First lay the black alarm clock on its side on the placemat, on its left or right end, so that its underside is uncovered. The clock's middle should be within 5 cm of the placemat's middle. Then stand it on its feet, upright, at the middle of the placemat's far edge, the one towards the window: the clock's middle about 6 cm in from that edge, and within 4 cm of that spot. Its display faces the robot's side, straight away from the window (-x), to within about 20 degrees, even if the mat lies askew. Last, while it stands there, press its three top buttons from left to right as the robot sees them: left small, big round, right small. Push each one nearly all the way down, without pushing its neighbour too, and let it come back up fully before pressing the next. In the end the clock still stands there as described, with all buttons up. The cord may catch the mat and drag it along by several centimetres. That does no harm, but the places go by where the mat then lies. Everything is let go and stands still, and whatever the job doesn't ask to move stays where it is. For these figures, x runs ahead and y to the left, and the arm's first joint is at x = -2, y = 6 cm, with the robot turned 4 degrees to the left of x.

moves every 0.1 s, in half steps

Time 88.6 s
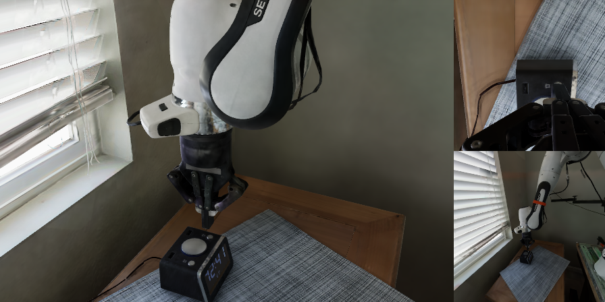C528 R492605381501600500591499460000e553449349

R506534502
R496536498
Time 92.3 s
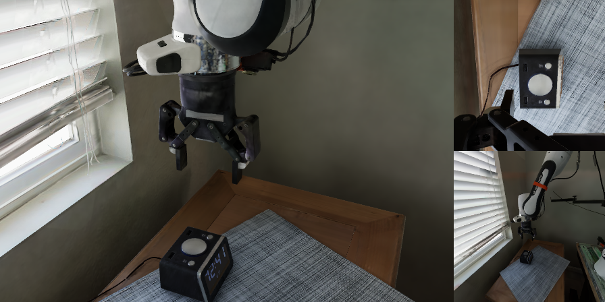C528 R492584381500600500592500460087e563437338

hold
hold
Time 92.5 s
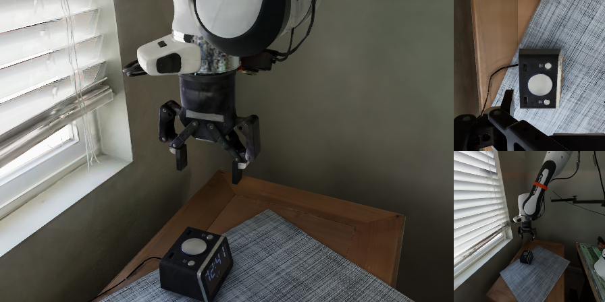C528 R492585381500600500592500460087e563437338

hold
hold
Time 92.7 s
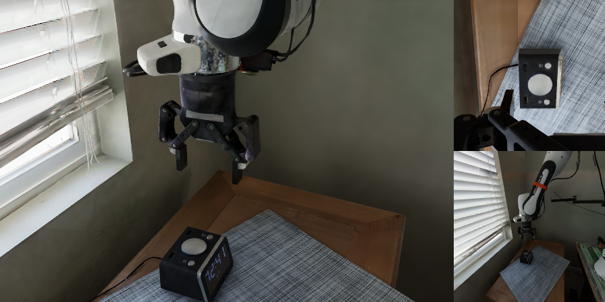C528 R492585381500600500592500460087e563437338

hold
hold
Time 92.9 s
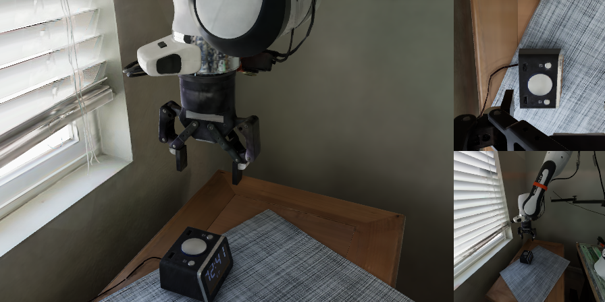C528 R492585381500600500592500460087e563437338

hold
hold
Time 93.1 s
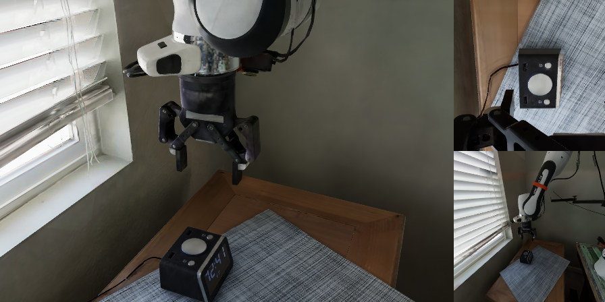C528 R492585381500600500592500460087e563437338

done
